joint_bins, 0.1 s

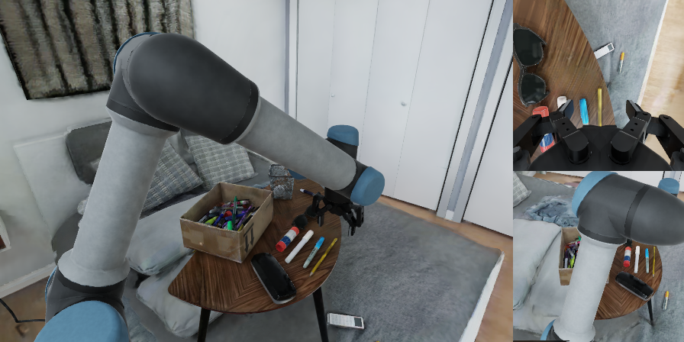R joints -203 -60 97 -126 -90 -23, 626 -121 53, -1 0 -100, 0 -100 0, 82. Camera -48 -365 599, 71 55 -45, 59 -81 -6

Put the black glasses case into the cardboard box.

128 128 128 128 128 128 246
